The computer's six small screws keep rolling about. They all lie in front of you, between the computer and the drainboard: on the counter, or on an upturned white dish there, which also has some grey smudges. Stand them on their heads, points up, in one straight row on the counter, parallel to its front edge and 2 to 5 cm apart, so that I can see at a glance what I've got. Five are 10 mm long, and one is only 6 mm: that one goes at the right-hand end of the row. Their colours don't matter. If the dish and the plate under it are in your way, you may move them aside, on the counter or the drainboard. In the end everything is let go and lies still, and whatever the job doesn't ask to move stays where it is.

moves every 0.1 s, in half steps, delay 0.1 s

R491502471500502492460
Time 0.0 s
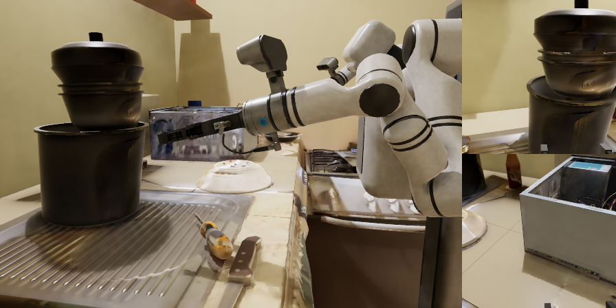C510 R572529596423560477472501596062e642504568 L475525404414525545547499588062e581544375

R484504444500504485460
R483506433500502484467
R483508433500504484486
R479506432502504484495e525494486
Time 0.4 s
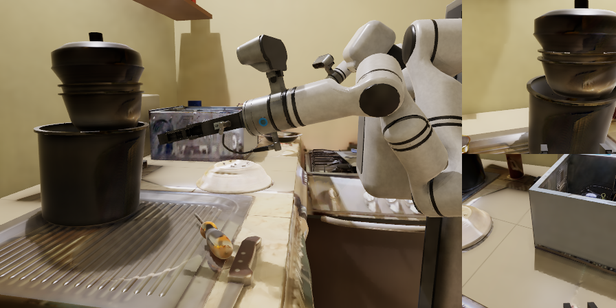C510 R569530585429567479476505597019e645507565 L475525404414525545547499588062e581544375

R481506435502502484500e523484492
R484506436501504482500
R483504433501504482500
R482504435503502482500
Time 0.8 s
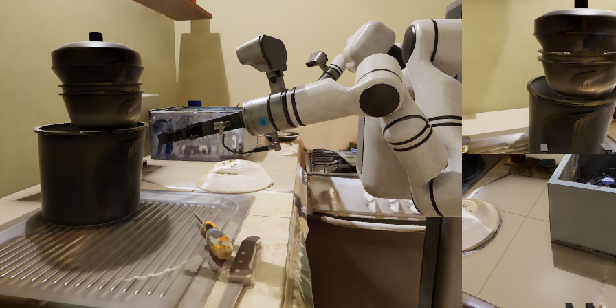C510 R565531571437576481481509598017e647505564 L475525404414525545547499588062e581544375

R481504435505502483500
R479504432504504485500
R481504433502502484500
R481504435503502482500
